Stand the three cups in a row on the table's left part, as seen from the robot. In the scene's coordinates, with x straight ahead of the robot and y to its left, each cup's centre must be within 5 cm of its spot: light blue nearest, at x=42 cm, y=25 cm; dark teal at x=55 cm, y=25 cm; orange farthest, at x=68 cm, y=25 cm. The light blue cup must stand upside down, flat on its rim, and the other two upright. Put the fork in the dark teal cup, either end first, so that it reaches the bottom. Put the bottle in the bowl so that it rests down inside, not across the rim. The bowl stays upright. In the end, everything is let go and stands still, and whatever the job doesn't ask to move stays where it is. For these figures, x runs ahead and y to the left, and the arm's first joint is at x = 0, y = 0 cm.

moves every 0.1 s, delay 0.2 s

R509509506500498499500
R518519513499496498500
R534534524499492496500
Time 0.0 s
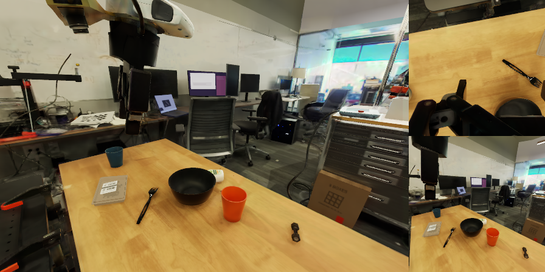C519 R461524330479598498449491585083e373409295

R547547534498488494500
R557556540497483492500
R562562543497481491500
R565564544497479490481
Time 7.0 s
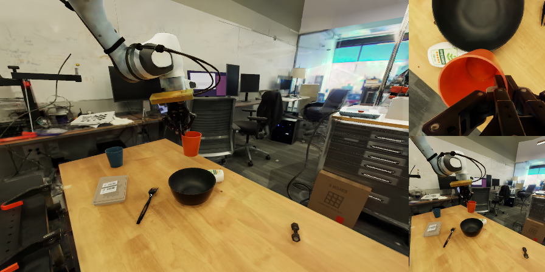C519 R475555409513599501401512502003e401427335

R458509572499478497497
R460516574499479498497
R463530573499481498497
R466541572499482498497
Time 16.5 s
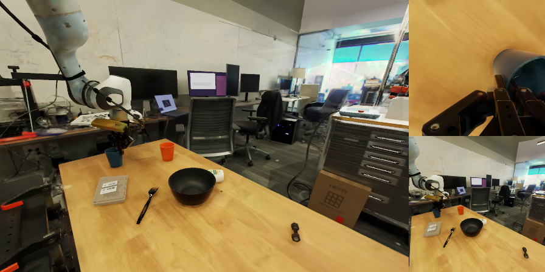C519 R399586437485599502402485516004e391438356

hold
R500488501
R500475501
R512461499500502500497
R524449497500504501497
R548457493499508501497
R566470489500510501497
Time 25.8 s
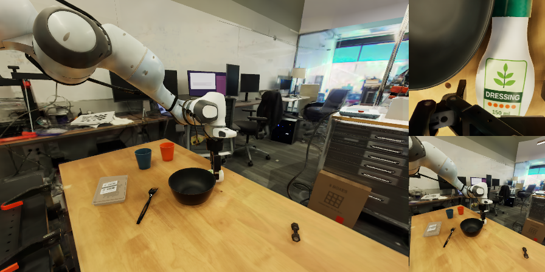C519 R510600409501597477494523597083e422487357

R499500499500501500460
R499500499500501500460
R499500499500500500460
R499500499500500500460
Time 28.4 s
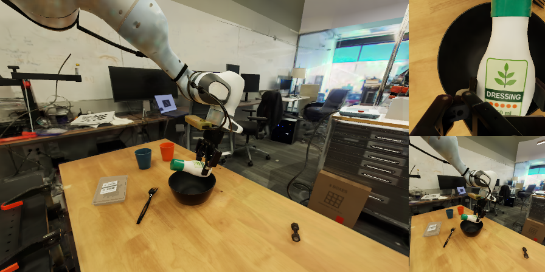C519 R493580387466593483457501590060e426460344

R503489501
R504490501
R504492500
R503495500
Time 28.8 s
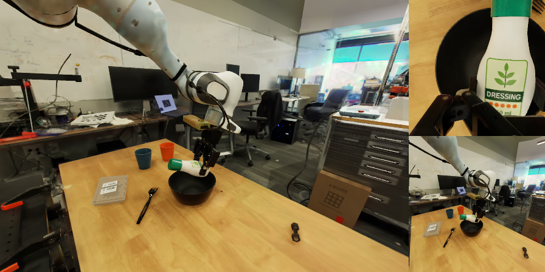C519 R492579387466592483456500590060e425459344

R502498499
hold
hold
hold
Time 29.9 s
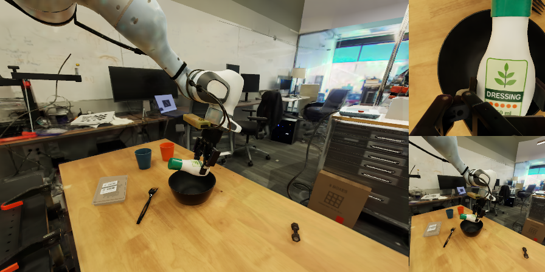C519 R492579387465592484456500590060e425459344

R505533504
R507524506
R508518507
R509512508
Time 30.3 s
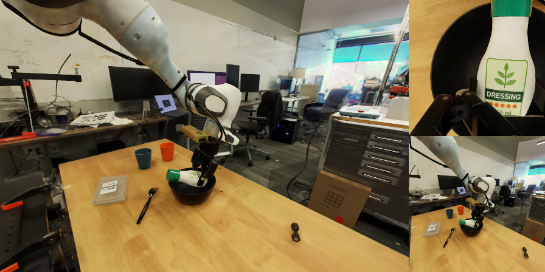C519 R490589385464592483456500590060e427463345

R509509508
R509507508
R509506508
R508507507
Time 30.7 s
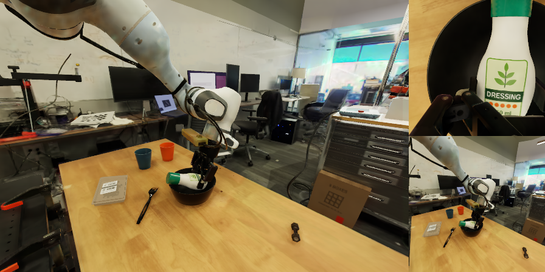C519 R490591385464592482456500590060e427465345

R507506506
R505505504
R503503502
hold
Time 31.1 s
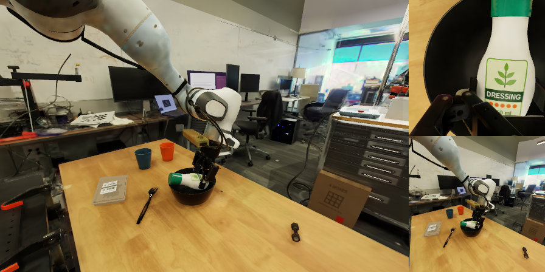C519 R492592387466592484456500590060e427466345

hold
hold
R498498500
R498499499
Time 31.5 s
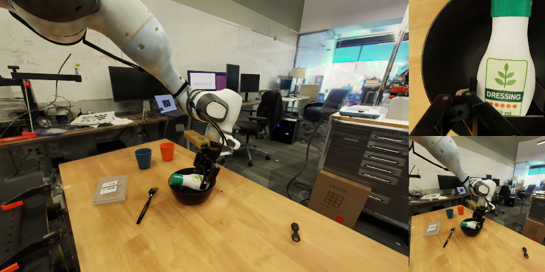C519 R493593387466593484456499590060e428468346

R498499499
R498499499
R498499499
R498499499
R498499499
R498499499499500500514
R498498499499500500511
R498498499499500500511
R498498499499500500506
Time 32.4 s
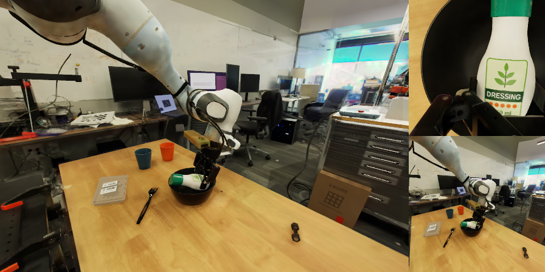C519 R493593387466593484456499590063e428468346

R501484500
R503471501
R507452494500503498500
R510437487501505495500
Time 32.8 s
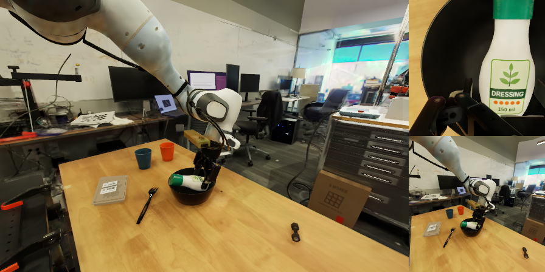C519 R493592387466593484456499590071e428466345

R509448467503508491500
R504463450504511489500
R499482436505514485500
R494494429506516483500
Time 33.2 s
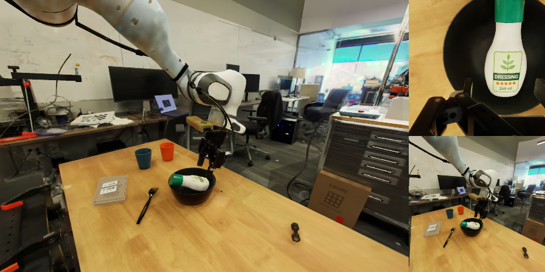C519 R498578385472595488460500591071e425457342

R492498425506518479500
R491496423506520476500
R491493418505522472506
R491491415505524469506
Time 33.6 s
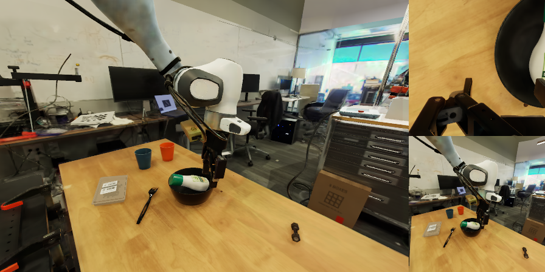C519 R502578365489599496474501597071e420442334

R492490412503525468509
R493491411501526467500
R496491411499525468506
R500492413497523469500
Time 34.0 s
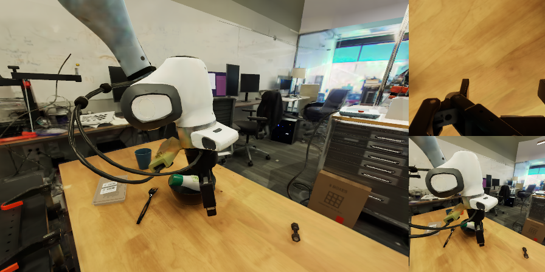C519 R503578339521598499499501600079e415433328

R503494417496520474500
R508497420495517477500
R510500435496512483500
R512502449497509488500
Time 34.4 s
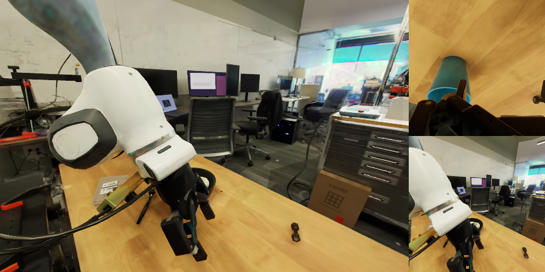C519 R501576313548587488523501597083e416433326

R511502472498505493500
R511502489499501496500
R510501500
R510500503
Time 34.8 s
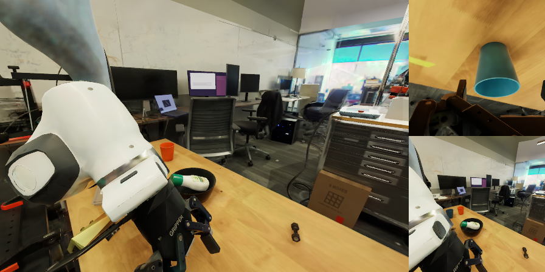C519 R502576297556580480533501594083e422437323

R510501503
R510501503
R509501503
R508502502
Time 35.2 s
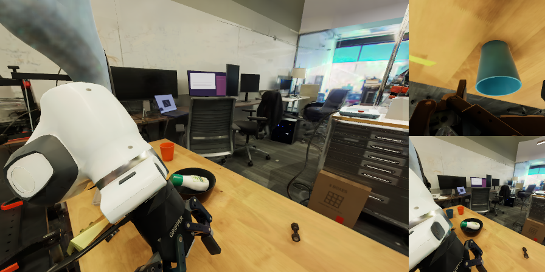C519 R502576296557580479533501594083e422438323

R505502500
R503502499
R501501498
R500500498
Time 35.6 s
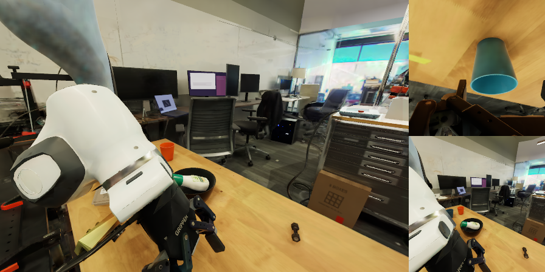C519 R504576298558579480532500595083e423439324

R500499498
R499498499
hold
hold
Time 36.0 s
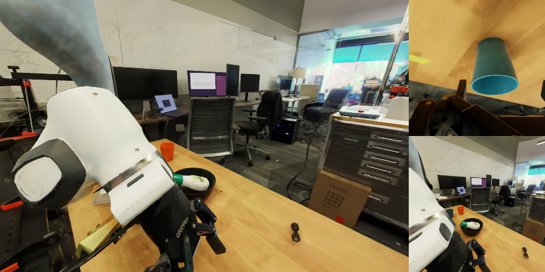C519 R504576297558579480532501595083e424439324

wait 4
R508506498
R517514495
R525526491
R530539488
R528544489
R524544492
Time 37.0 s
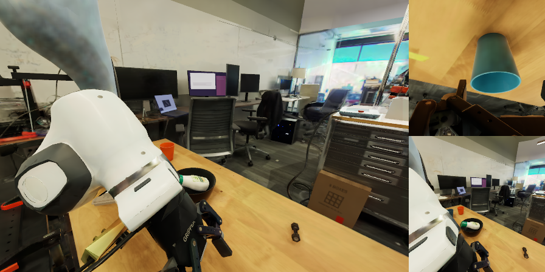C519 R508578296559579480532500595083e426442323

R520538497
R516531500
R513524501
R510519501
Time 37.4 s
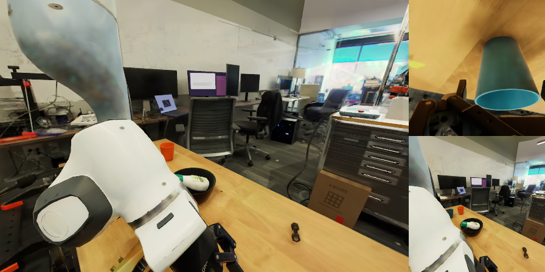C519 R514587292558579480532501595083e433450321

R507515501
R504512502
R502510503
R501509503
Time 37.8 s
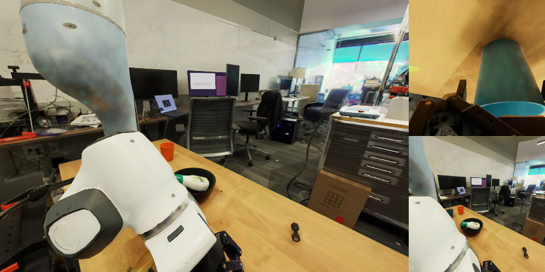C519 R517591292558579479532501595083e435454321

R501508503
R501508503
R501507502
R500506501
R500504500
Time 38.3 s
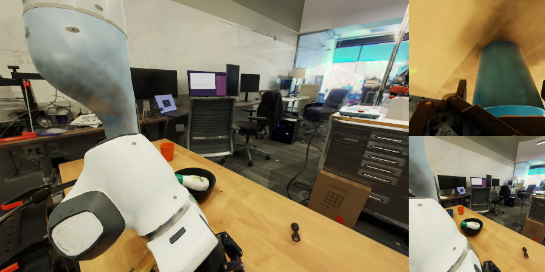C519 R517592292558579480532501595083e435455321

hold
hold
hold
hold
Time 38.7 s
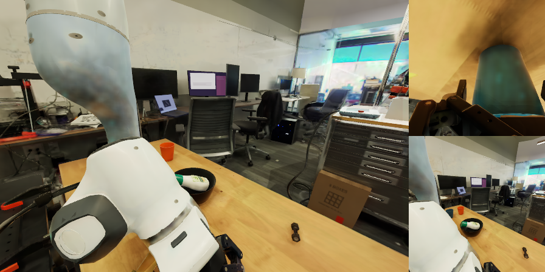C519 R517593292558579480532500595083e436456321

R499499500500501500460
R499499500500501500460
R499499500500501500460
R499498500500500500460
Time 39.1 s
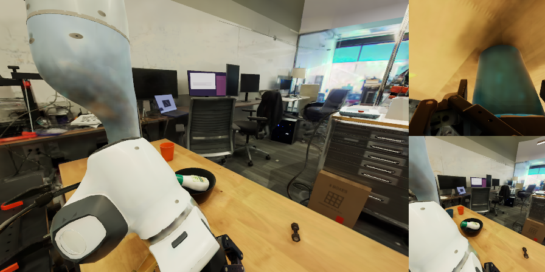C519 R517593292558579480532500595077e436456321

R499498500500500500460
R499499500500500500460
R499499500500500500460
hold
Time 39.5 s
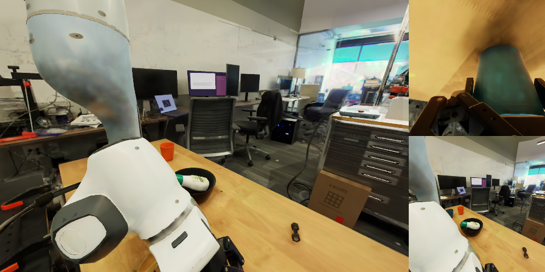C519 R517593292558579480532500595069e436456321

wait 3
R499485500
R499471500500501501490
R486459506503503509490
R473451512506504518490
R452459523511506529490
R435468532515507536490
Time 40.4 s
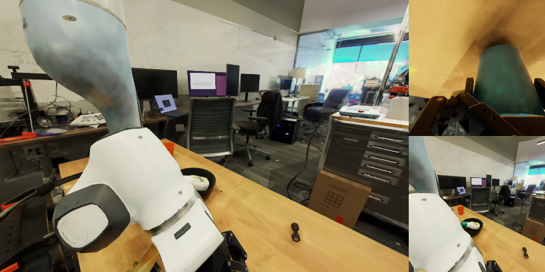C519 R517589293554582480535499594069e433451320

R425478535518508540490
R424485534520509542490
R428490530522509541490
R434493529523510540490
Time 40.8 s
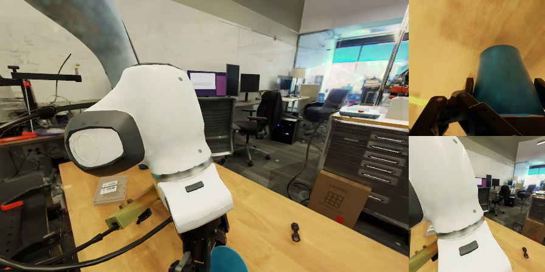C519 R501582303519598491544500590068e420433317

R439495529525510539490
R442498530526511539490
R447507529525510535490
R453519527523509531490
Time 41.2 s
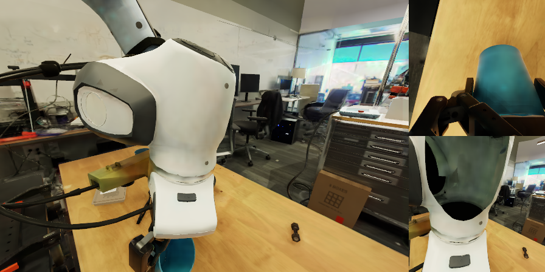C519 R477579313474595516554501584068e416428311

R471534517516506522490
R486544508511504514490
R499543502505502508490
R505538499503501504490
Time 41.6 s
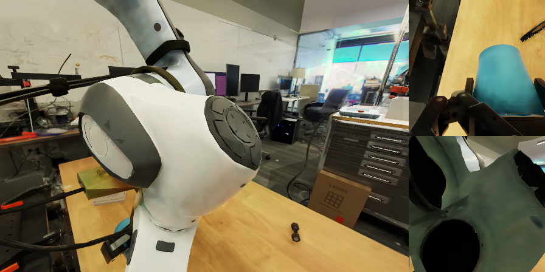C519 R461581322450577540562500578068e423433306

R508529497
R508522496
R508515495
R507511495
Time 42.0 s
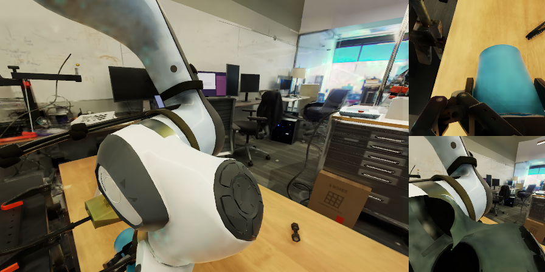C519 R460590323447573543563500578068e430441306

R506508495499500500515
R505507495499500500515
R504507495499500500515
R503506495499500500510
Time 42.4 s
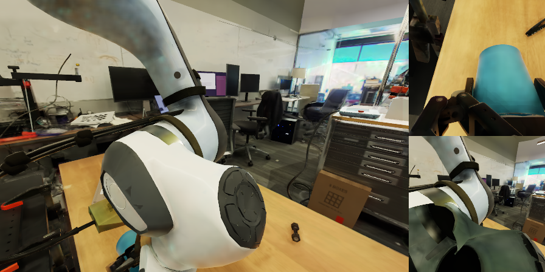C519 R461591323447573543563500578071e431443306

R502504495494500494500
R501500496489500488500
R500496498481500477500
R494488501475500470500
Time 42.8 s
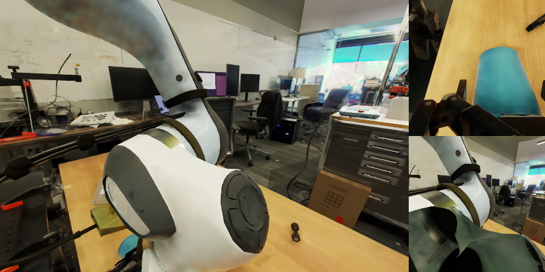C519 R462593322448575542563500578083e431442307

R488481504470500465500
R482477505469501463500
R480479504471501464500
R480483500473502466500
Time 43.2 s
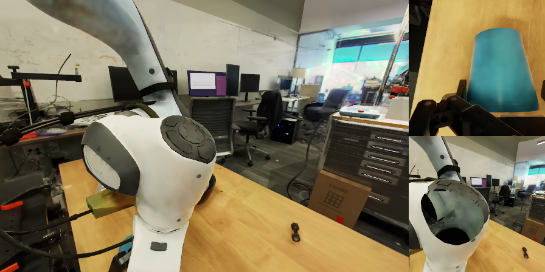C519 R466596322472594522562500578083e423435315

R484488496476502470500
R489491493479501473500
R495494492480501475500
R499497491480501475500
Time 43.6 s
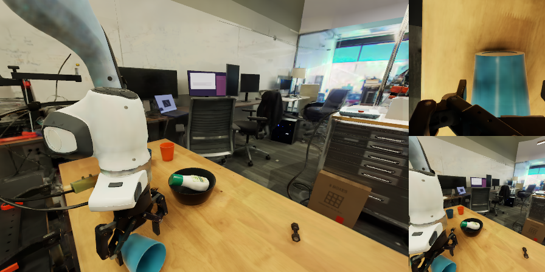C519 R462594324505600495562501578083e412431329

R501499492480501475500
R502500493480500475500
R504500493480499475500
R508500494481499475500
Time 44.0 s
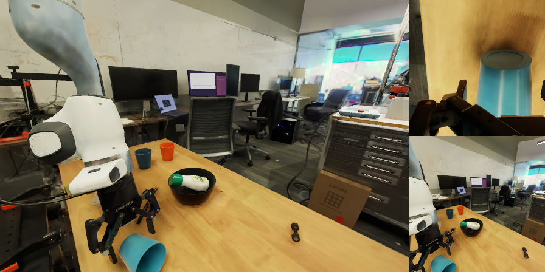C519 R460594324526594477564501577083e403438347

R512499495483499477500
R514499496484498478500
R515497497486498480500
R514497499488498483500
